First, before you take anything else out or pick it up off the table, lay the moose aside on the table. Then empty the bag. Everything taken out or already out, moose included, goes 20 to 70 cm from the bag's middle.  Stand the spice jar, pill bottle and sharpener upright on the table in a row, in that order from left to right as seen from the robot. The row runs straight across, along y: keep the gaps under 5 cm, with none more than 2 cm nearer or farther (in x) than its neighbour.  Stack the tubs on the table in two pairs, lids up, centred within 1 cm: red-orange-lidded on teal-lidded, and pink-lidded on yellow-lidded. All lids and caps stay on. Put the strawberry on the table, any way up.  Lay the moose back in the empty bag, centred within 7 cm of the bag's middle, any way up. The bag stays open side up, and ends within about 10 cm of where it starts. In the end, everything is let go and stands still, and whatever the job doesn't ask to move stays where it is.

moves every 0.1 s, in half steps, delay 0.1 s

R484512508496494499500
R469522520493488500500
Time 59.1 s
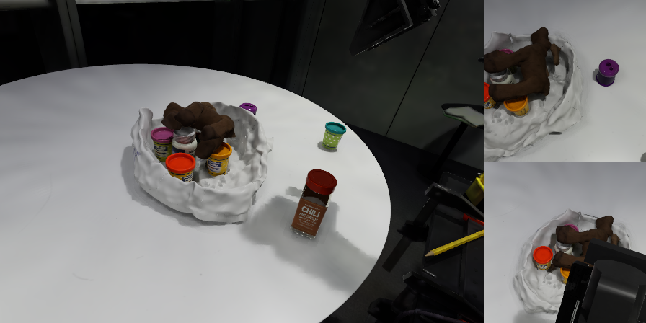C534 R552525364439567542561505579075

R448538529487480498500
R435552537484476498500
R431552535481472499500
R429548531482470502500
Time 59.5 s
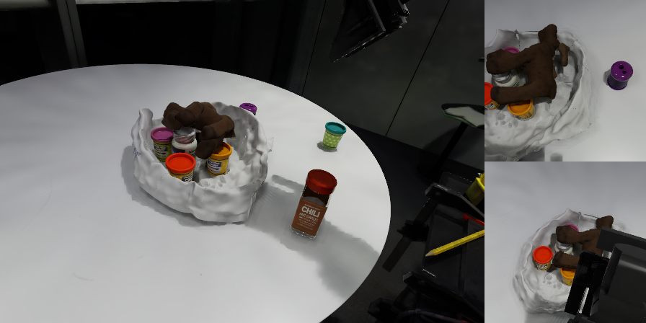C534 R546531369438571534555509583075

R428544533483468503500
R427544532483468503500
R430546529482468502500
R441544525482472502500
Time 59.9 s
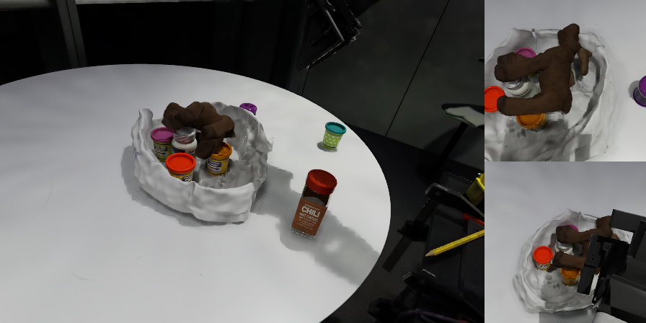C534 R534538375434573519544517588075

R456540518483476500500
R469538510484480498500
R478536504485484497500
R490532498486488495500
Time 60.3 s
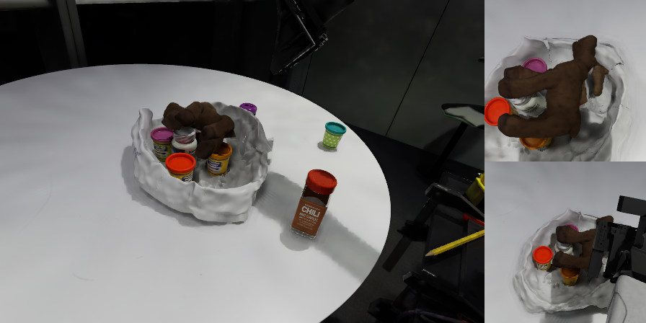C534 R525542379431572508534522591075

R495532497487490494500
R498530499487492494500
R496530502487492494500
R496534502489492492500
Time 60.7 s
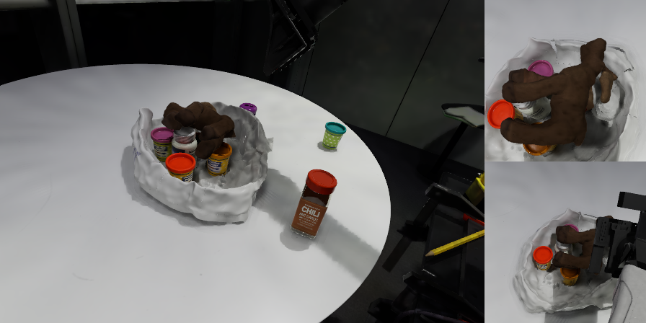C534 R522543380431572503530525592075

R497536500489492492500
R497536500489492492500
R501532498487494494500
R505528496490496493500
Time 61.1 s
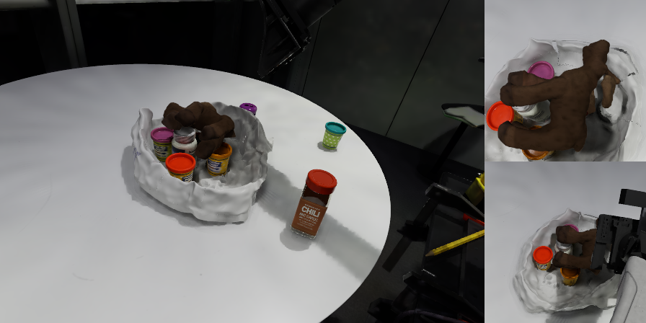C534 R520545381431572500528526593075

R509526494490498493500
R509524494490498493500
R509522494492498494500
R508524496492498494500
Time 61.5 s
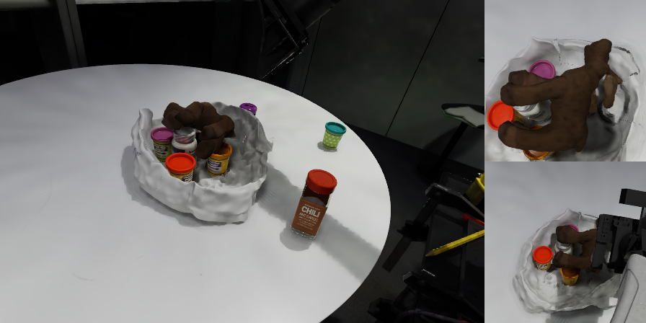C534 R520545381431573499527527592075

R510522497492498494500
R507518497493500495500
R504508498
hold
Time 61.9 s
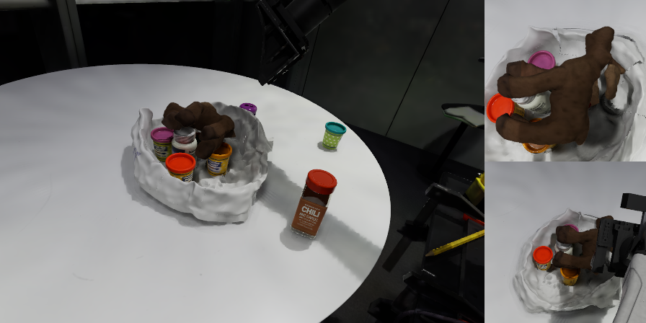C534 R521549380433575496527530591075

R498496499
R497494500
R497496500
R499496502
R499496502
R500496500
R499496502
R499496502
R499496502
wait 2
R481506499502498501500
R463516496500498503500
R441532497
R425554499498498503500
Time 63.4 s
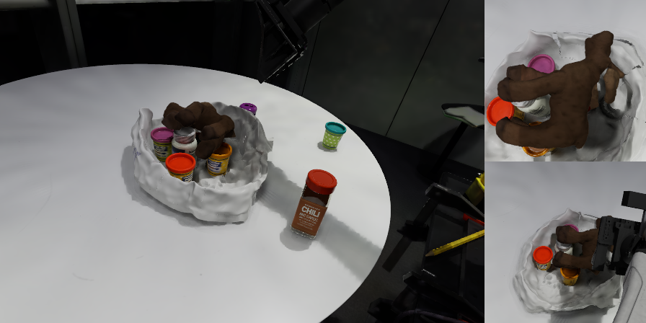C534 R519548381432574496527530592075

R429558497
R431562501496500502500
R434556507
R433550509
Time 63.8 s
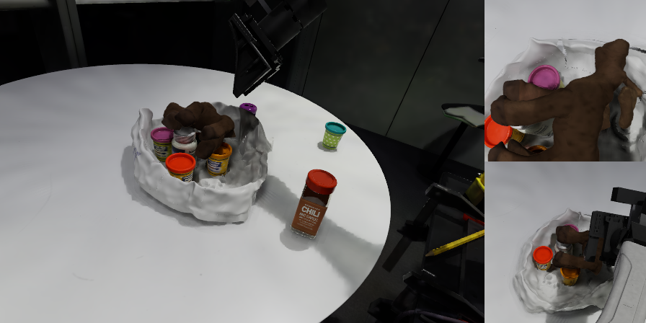C534 R509556380432573493525532591075

R448540505
R460540501
R471540504502504501500
R474542506
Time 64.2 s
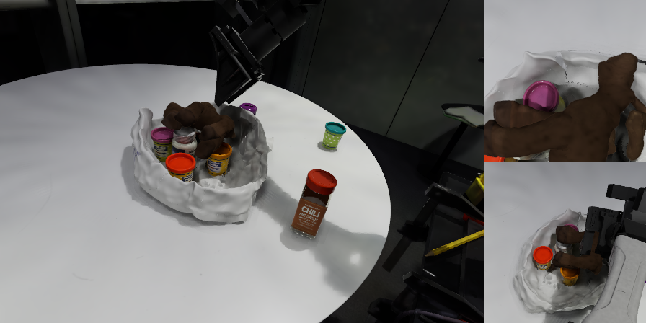C534 R502561381431572492524533591075

R478544504
R480546501
R487542498
R491540496
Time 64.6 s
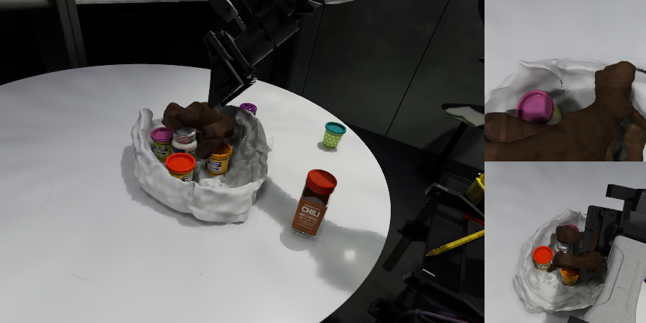C534 R499564382429571494524533591075

R493540495
R493542495
R493548493
R497552490497500493500
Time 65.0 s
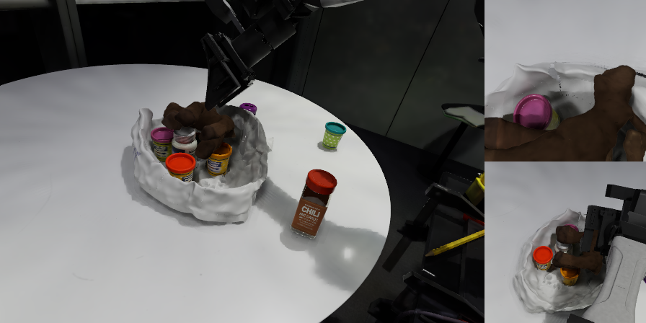C534 R498565383428570495524532592075

R501552488496500492500
R505546489496502492500
R505540489497502493500
R504538491497502493500
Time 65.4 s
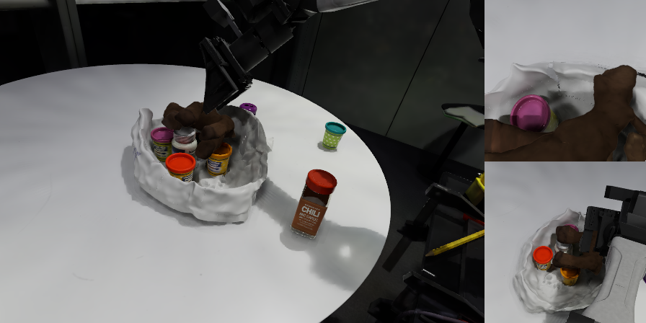C534 R497567383428570494524532592075

R504534491497500493500
R503528492499500494500
R502522494
R502516497
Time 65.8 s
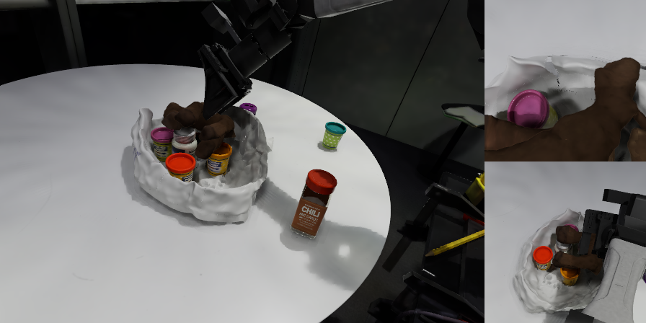C534 R498570381430571494525532591075

R500508500
hold
hold
hold
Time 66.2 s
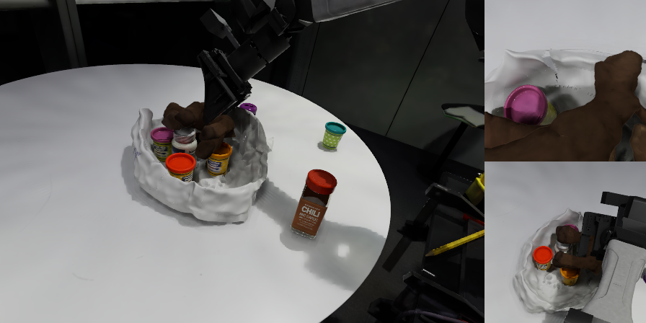C534 R498571381430572494525532591075

hold
R502498501498500499460
R502498501498500499460
R500498500498500499460
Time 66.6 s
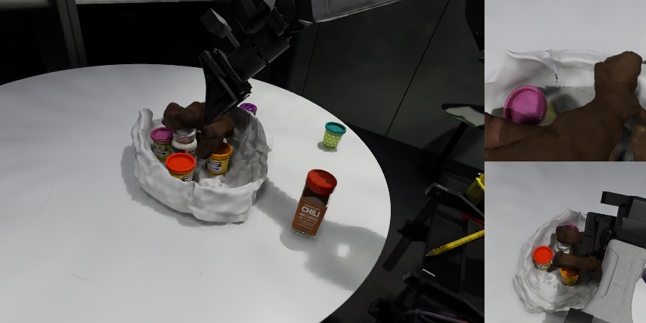C534 R498571381430572494525532591052

R501498498498500499460
R501496498500500500461
R500496500500500500461
R501496498500500500461
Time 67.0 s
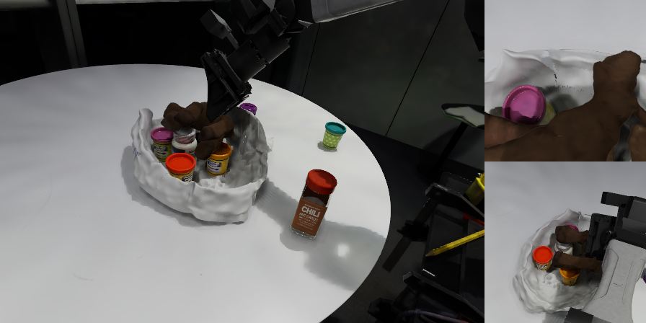C534 R498572381431572494525532591040

hold
R500496500
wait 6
R500474500
R500450500
R503410495
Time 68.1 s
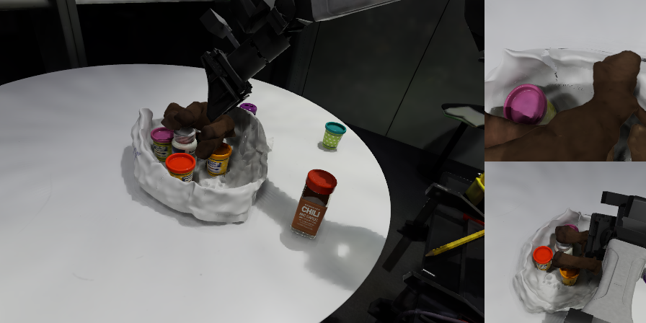C534 R498571381431572494526532591040

R510378490
R512364459504492498490
R513354429507484493490
R505380406513476492490
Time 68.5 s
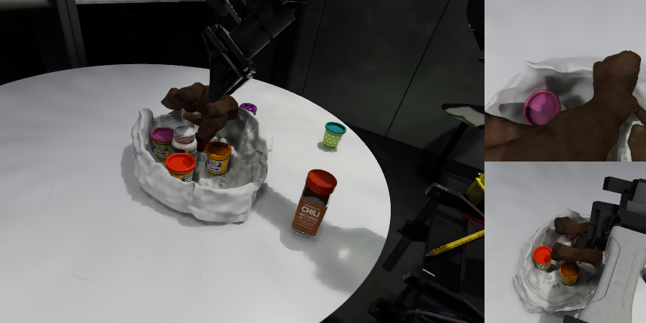C534 R499559379433574492526533591040

R500416392514472490490
R504452393515472486490
R508476433511482488490
R505484445514482490490
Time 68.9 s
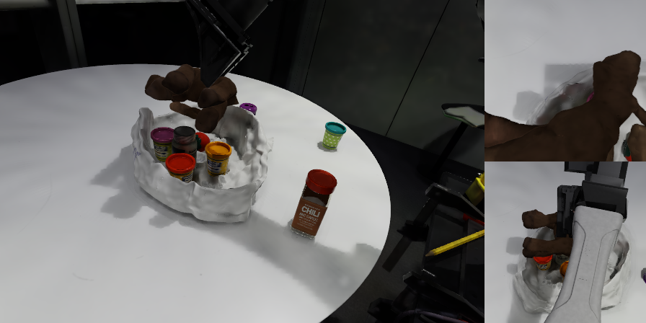C534 R497547362439578486514528595040

R496488443517480493490
R489490436522476493490
R487488452520480497490
R483496441518478495490
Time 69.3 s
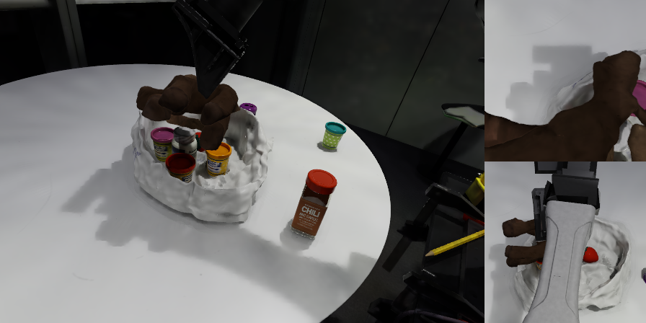C534 R497547352446583485506522597040

R483506441519478494490
R480514435520474492490
R479520432521474491490
R479520422523470492490
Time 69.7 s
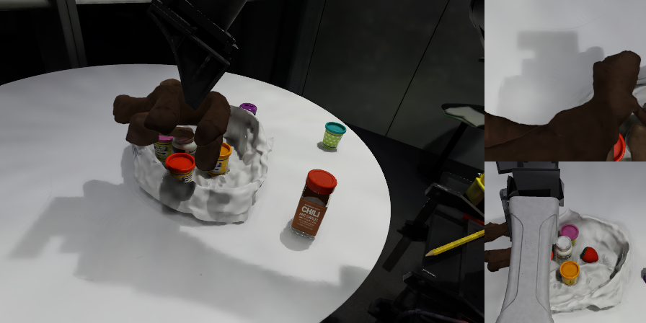C534 R494546341451586485494514599040

R481518423523470492490
R485522428525472493490
R484526432525474496490
R487534432523474494490
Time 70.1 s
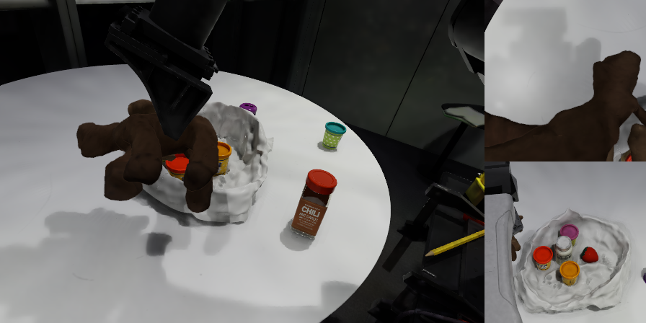C534 R491549327457589485478506597039

R488526458518482498490
R484540464516484499490
R480550466516486502490
R475564463516486502490
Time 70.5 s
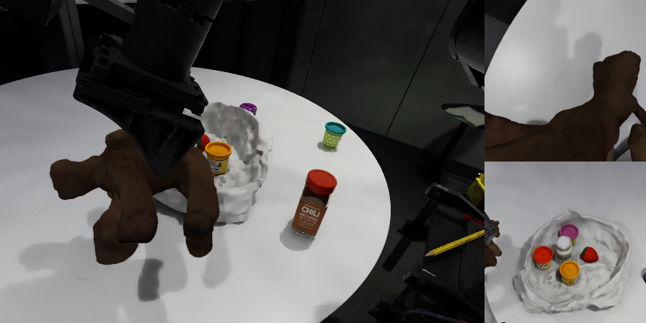C534 R490552316461591487467500594039

R475556473512488504490
R472554473510490507490
R474552484506494509490
R474550492505496511490
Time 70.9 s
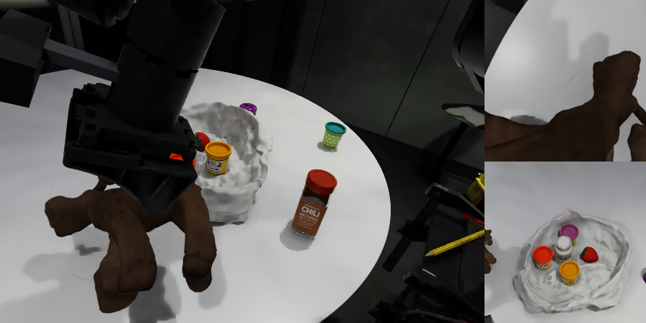C534 R490562311465593489462496593039

R473536496504498512490
R469518495504498515490
R469502493503498517490
R473504493502498514490
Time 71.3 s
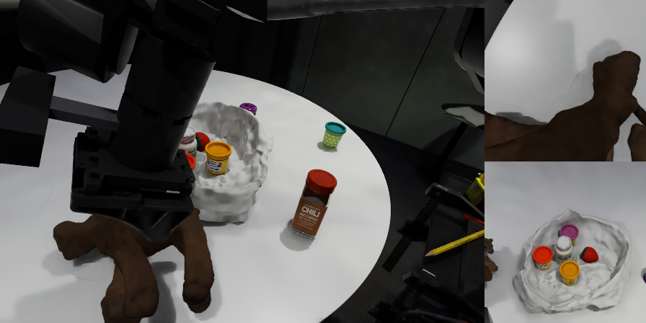C534 R489569311466594490462496592039

R481508496502498511490
R484510498501498508490
R486512500501498508490
R486512500500498510490
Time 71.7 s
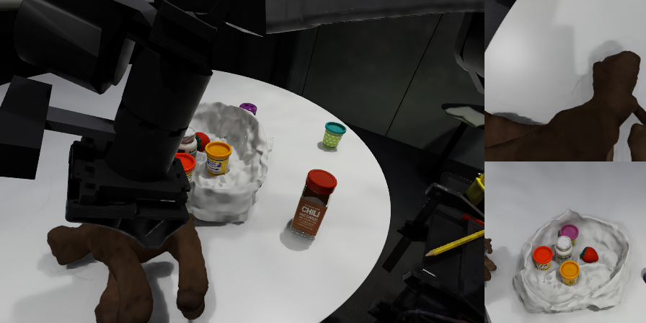C534 R488571310465593490461495592039

R486512500501498508490
R487502501501498508490
R486492500501500508490
R486492500500498510490
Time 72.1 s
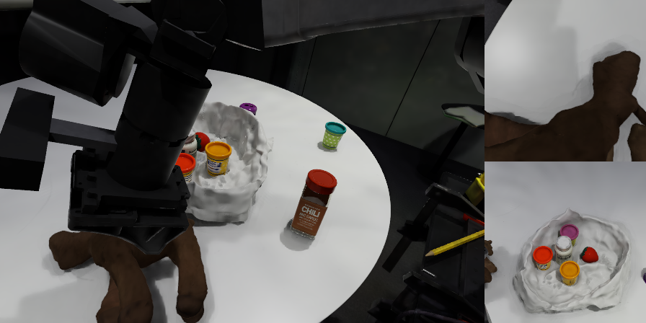C534 R488574310465593491461495592039

R486492500500498510490
R486492500500498510490
R487492501501500508490
R487490501501500508490
R491490499
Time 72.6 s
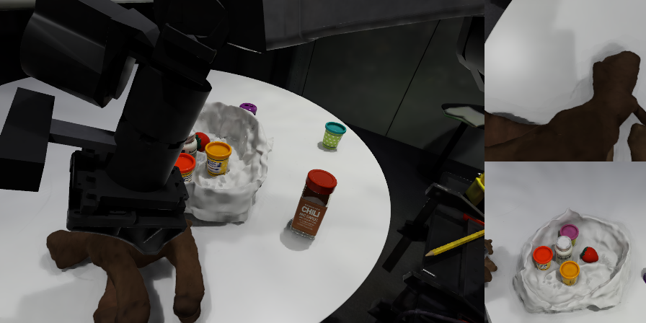C534 R487574310463592491462494592039

R497492498
R501492498
R501492498
R503492500
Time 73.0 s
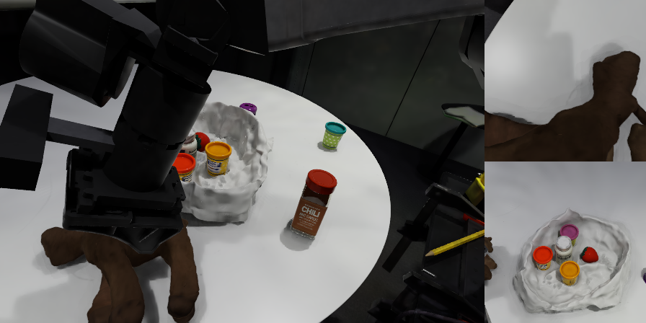C534 R486574310461592491462492592039

R503494500
R503494500
R503494500
R503496500
hold
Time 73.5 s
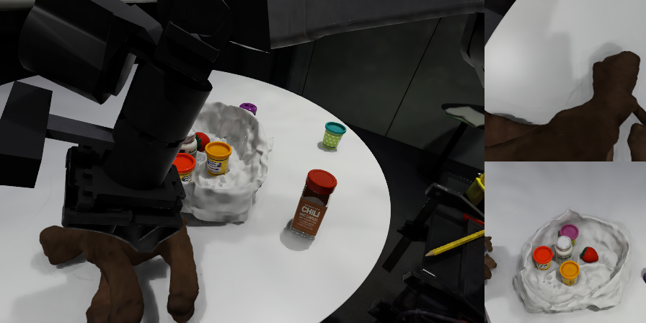C534 R486573310460591491462492592039

hold
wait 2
R503500500500500497536
R502500501500500497536
R500500500500500500534
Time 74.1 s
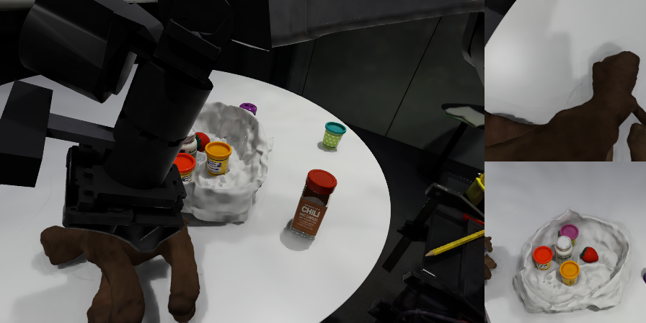C534 R487573310461592491462492592050

R497498500500500500513
R494498501
R494498501
R496502499
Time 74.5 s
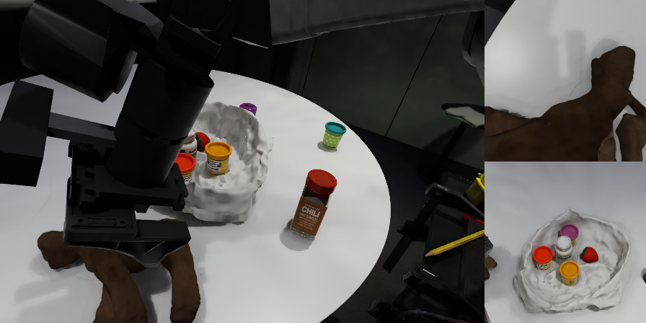C534 R487572310461592491462492592074

R500510500
R503512502
R503512502
R503512500
R503512500
R502512501
R502510501
R503512500
R503510500
R503510500
R502510501
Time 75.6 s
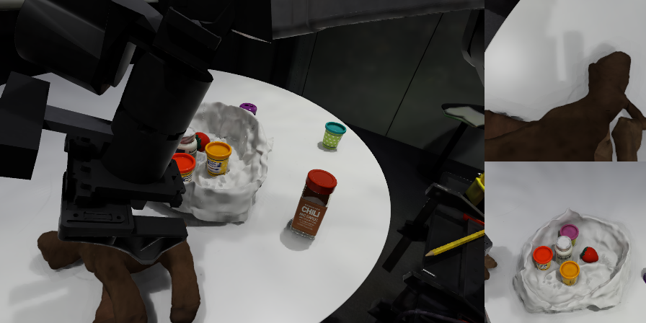C534 R486572310460591491462492592074

R502508501
R502504501
hold
hold
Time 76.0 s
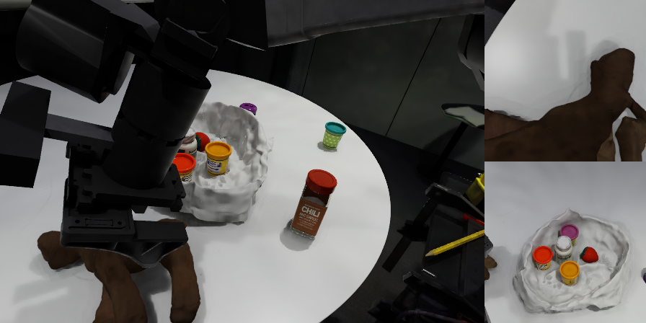C534 R486573310461592491462492592074

hold
R501476498
R501456498
R509416504499502502500
R514388508499506504500
R530392533498520503500
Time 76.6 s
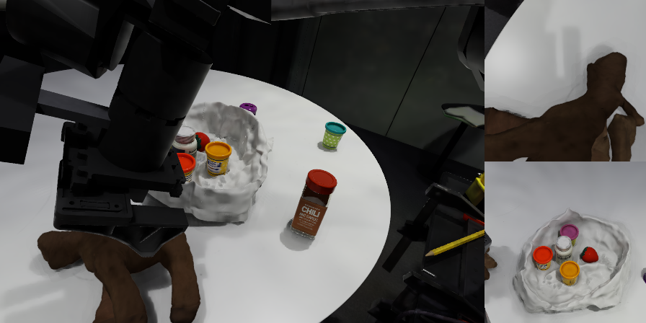C534 R486567310461592491462492592074

R543396557495532504500
R544410580493544507500
R540422596492552511500
R531442598494554513500
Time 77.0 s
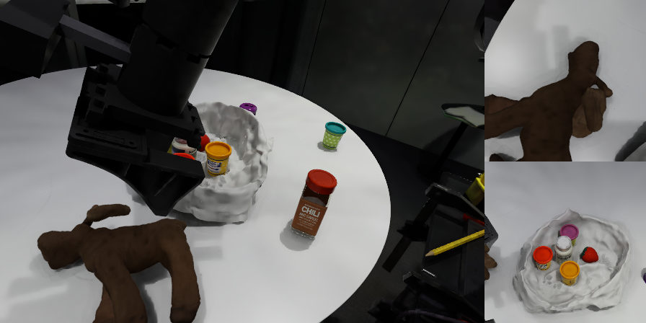C534 R491556316460591494473495596074

R520458590494554515500
R507466583496552519500
R506466582497554522500
R502460587497554525495
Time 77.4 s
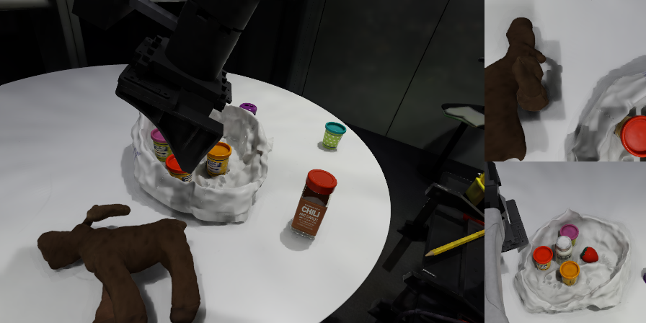C534 R498555330459591502499497600074

R503456590500554527495
R500454590502554528500
R500456583503550527500
R497458564503540524500
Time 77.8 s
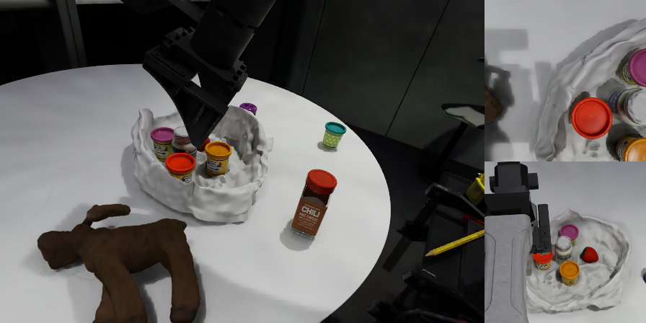C534 R501554343456589513524498597069

R496460554502534521500
R499460546503530520500
R500460542503526520500
R501460540505524518500
